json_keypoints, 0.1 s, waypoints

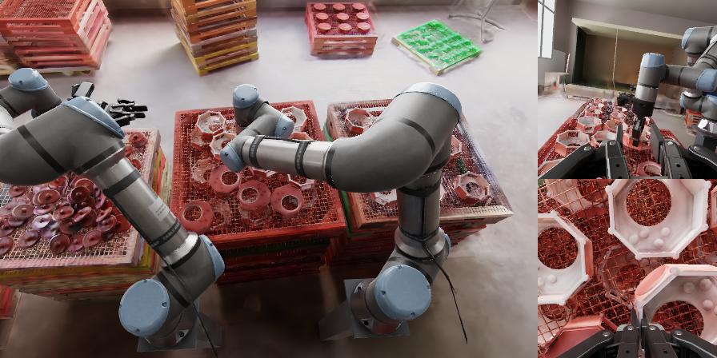R 523 58 75, 3 1 -100, -30 -95 -2, 5. L 580 392 272, 0 -100 1, -99 0 13, 34. Camera -123 26 954, 53 -3 -85, -6 -100 0
{"right": {"points": [519.0, 56.5, 195.2, 526.9, 69.7, 75.5, 519.5, 45.9, 75.0]}, "left": {"points": [579.7, 511.7, 270.9, 553.2, 391.7, 275.4, 606.3, 391.7, 268.2]}}

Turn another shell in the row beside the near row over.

{"right": {"points": [519.9, 55.1, 161.0, 526.7, 65.0, 41.2, 520.8, 45.9, 40.9]}, "left": {"points": [579.9, 511.5, 271.0, 553.6, 391.5, 275.5, 606.6, 391.6, 268.3]}}
